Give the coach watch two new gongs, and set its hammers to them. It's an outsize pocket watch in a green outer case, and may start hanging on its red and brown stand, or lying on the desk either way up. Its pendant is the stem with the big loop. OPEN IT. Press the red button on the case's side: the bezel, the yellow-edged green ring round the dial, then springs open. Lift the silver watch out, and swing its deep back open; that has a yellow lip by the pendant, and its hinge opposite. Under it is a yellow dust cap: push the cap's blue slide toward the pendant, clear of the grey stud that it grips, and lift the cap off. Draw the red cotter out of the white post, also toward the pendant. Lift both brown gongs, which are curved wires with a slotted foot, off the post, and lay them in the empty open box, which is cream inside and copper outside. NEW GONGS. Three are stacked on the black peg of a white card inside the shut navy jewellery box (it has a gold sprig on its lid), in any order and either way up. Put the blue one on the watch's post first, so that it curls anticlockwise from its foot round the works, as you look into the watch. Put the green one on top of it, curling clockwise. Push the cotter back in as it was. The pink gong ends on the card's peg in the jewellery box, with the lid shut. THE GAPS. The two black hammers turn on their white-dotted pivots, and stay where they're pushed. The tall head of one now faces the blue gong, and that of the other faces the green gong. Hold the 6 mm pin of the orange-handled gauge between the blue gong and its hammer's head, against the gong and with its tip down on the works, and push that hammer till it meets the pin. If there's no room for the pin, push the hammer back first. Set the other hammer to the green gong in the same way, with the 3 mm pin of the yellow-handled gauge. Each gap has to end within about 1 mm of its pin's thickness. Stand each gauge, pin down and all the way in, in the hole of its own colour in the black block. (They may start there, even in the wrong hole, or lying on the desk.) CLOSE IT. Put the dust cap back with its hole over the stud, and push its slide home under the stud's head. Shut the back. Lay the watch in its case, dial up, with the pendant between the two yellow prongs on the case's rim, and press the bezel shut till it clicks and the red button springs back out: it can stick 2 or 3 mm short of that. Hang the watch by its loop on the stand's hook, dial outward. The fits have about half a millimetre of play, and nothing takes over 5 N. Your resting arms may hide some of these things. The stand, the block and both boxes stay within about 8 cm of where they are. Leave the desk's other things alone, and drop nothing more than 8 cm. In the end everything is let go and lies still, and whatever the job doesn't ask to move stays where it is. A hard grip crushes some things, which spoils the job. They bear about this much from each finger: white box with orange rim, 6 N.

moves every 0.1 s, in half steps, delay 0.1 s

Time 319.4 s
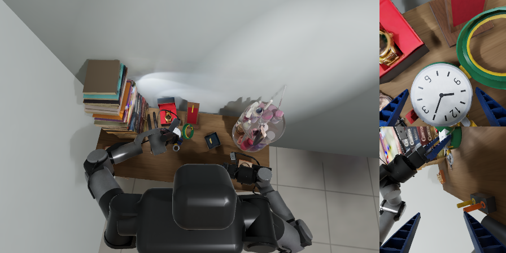C572 R527779283412536532528592474055e607725207 L482798332524588540586500449100e412715273

R459532540499524468460 L491474489
R460506521502510480462e488518511 L494474477511498493500
R464500522500508481478e454542486 L496480478511498493500
R483492549504520480495 L495498484
R477496581503536461500 L496480480508498494500
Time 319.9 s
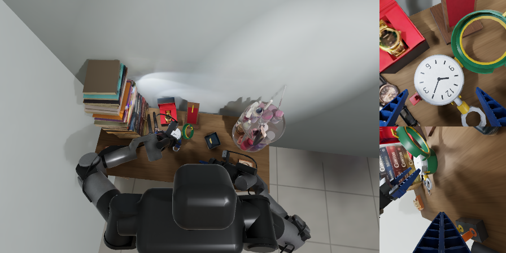C572 R520785292431557544546582466000e601730211 L481792328527585545586500449100e405714266

R471480610499538441500 L498482451529496482500
R476468593500528458500e359586557 L501496450524498484500
R478442621501532450500e358574636 L498512432522496482500
R476456578501516469500 L501498456524496484500
R475456589491496468500 L501522435521496486500
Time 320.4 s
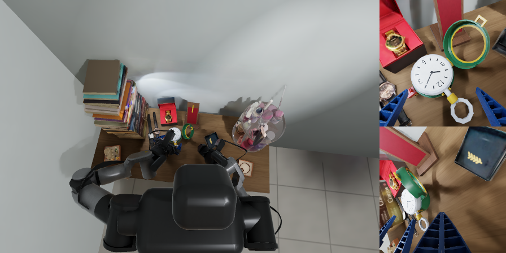C572 R516781312468578554565560453000e575745226 L481790317536568563588499452100e400720249

R500486556485496473500 L503512461520496489500
R493458598491494468500e475460678 L502530446518494489500
R503486557487496473500e501458634 L502516467520496489500
R509490580485482474500 L499528456511496493500
R522530580464472468500 L501516471516496495500
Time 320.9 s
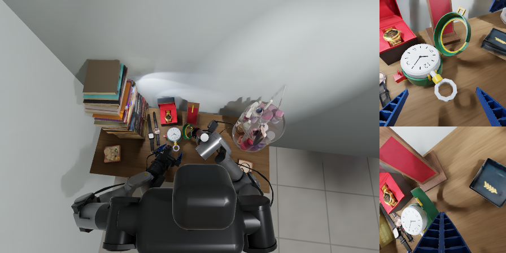C572 R518781327488592536582530451000e567739259 L483792309540550577589500454100e402729227

R524520580470480476500 L501516477507496496500
R511512554479486487500e491430583 L495510490
R503508524491494495500e506458544
R508496515
R496498501
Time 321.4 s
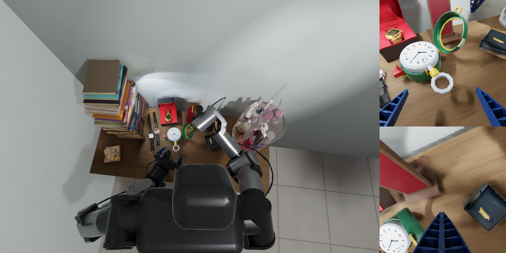C572 R522785338497598520590511457000e564727277 L483794306540546579589500455100e405731219

R496498501
R496498501
R496498501
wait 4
R500504500 L509512517499502502460
R500510500 L519522535499502502460
R502514499 L521518536502502501472
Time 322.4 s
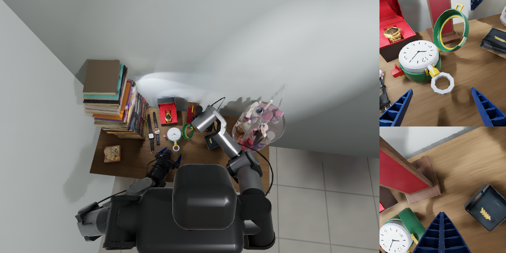C572 R521785339497598521590512457000e565727277 L484797309540547579589500455067e406732221

R503518497e517492507 L516514524502500501491
R503518497e520488508 L509508511
R510512501 L505502506
R504508501
R502504501
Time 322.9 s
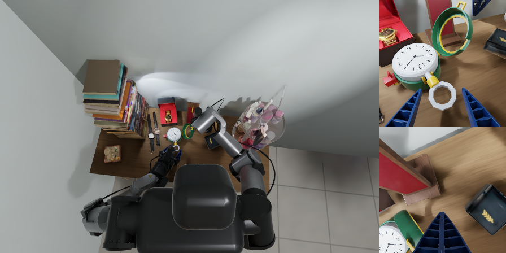C572 R521788339497598520590512457000e567726278 L486798312540547579589500455059e409735224

hold
hold
hold
L502500499500502500468
L500500500500502500468
L500500500500500500482
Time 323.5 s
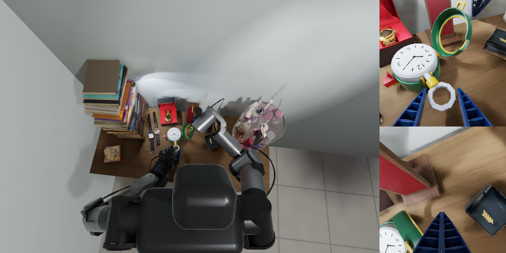C572 R522789339497598520590511457000e566726277 L486798312540547579589500454039e409735224

L500500500500500500489
L500500500500500500489
L498500499500500500489
R420518488505474518500
R338536476511448539500
R445526481500486513500
R580512491487532479500
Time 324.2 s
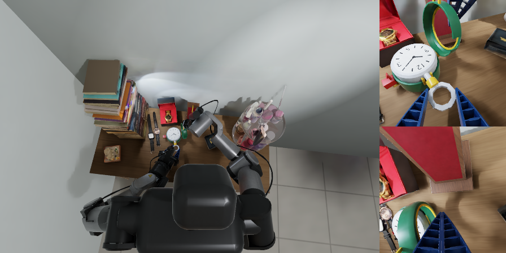C572 R505793335481596521593525474000e564727276 L486798312540547579589501455039e409735224

R605494519495534475500
R562492515498520485500
R507482504500508494500e501480517
R469468499e491476522
R449462497501494502500
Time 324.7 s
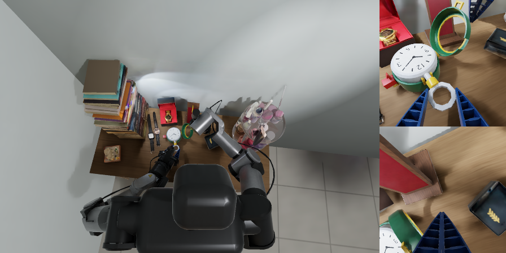C572 R517789338497598520589512457000e565725279 L486798312540547579589501455039e409735224

R447462494501492504500
R445466494500486508500
R440466492500480513500
R436472491502478515500e500480515
R434478490502476515500e502480515
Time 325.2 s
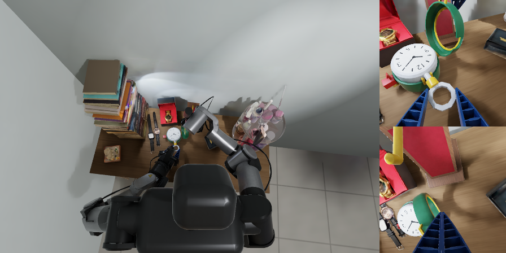C572 R502781335485597518593520470000e561722282 L486798312540547579589501455039e409735224

R443486495504474514500
R439492494505474516500
R438504490505476518500
R439516488504476520500
R447526488505476518500
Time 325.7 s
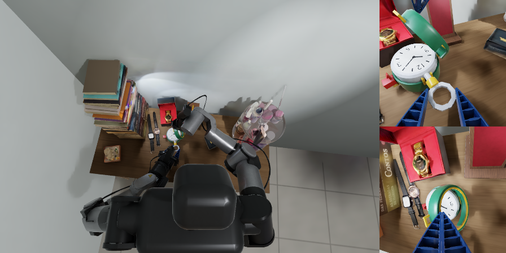C572 R486780334466592518593535494000e560721282 L486798312540547579589501455039e409735224

R452532487505478518500e502508494
R464532489504484516500e504506495
R478532495503488509500
R481530494503490509500
R480530492501492509500
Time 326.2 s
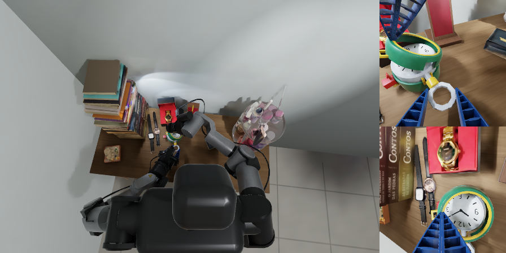C572 R477787332452586516587547511000e560723280 L486798312540547579589501455039e409735224

R483530493500494506500
R485530493
R489526495499498502500e497496503
R491522495e500494506
R499518502
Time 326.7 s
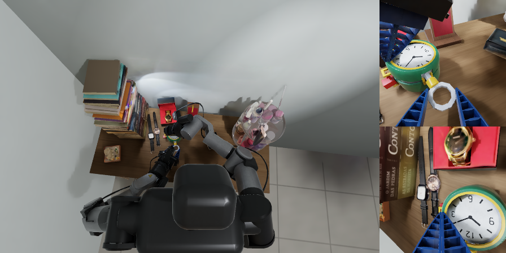C572 R473793331448584514585550514000e558725279 L486798312540547579589500454039e409735224

R498514499
R498508499
R501504498
hold
hold
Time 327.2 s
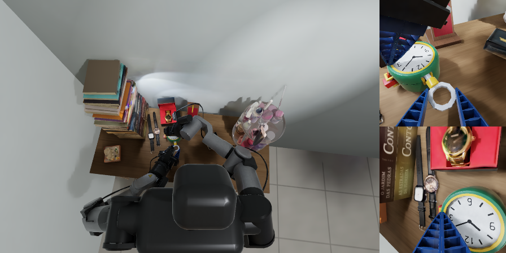C572 R472795331448584514585550514000e557724279 L486798312540547579589500454039e409735224

hold
R500504500
R500508500
R500510500
R501510498
R501512496
R500500500
R500500500500500500500
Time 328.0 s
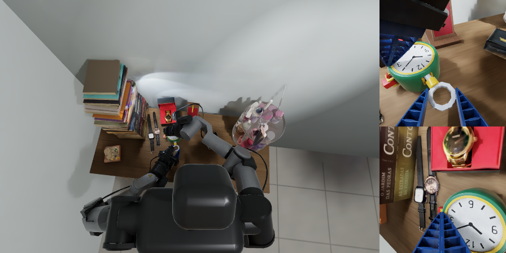C572 R472795332448584515585551515000e556724279 L486798312540547579589500455039e409735224

hold
hold
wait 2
R502476499 L500500500500500500522
R506452495 L500500500500500500522
R523454486502508501500 L491490483500500500515
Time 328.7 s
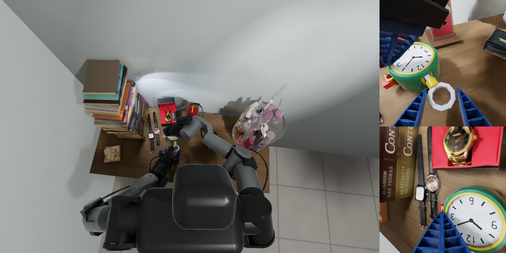C572 R472791330448584514585550514000e561725278 L486798312540546579589500454058e407734224

R541468477503514503500 L481480465
R575486446505524506500 L468482467493498504500
R599494428506532508500 L462482480488496507500
R611500411505534510500 L468482494488498507500
R611498411505536512500 L473486500487500509500
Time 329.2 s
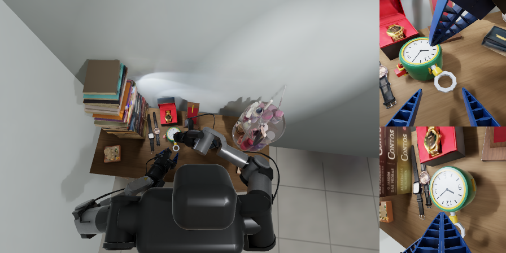C572 R492786318449580532583555496000e583730262 L480793306538553576590499456059e401728225

R612498409504536514500 L472486504487500509500
R613498409504536516500 L472484504485498508500
R614498407503534518500 L471486506485498508500
R616500408503534518500 L473484506487500509500
R608502414503532518500 L471486506487498509500
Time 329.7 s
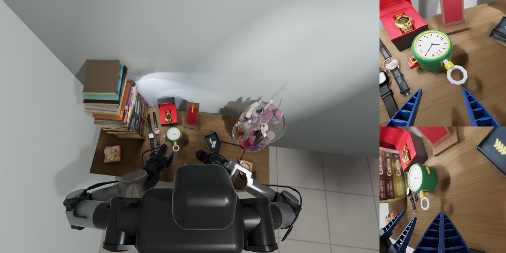C572 R520783298451569553569568475000e606728225 L473790306533566568590499456059e394720234

R597504421501528517500 L475488505488498507500
R573506441501520511500 L486492504494500505500
R553506458500514506500 L493496504
R525502480499508504500 L496500501
R511504493 L496502501
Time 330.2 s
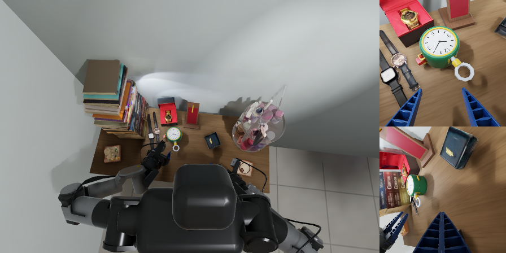C572 R536783285453563562557575467000e611715198 L470788307531570564590500457059e392715238

L496502501
L498500501
hold
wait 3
R500500500500500500540 L504502507495512509540
R500498500500500500540 L510504514492524519540
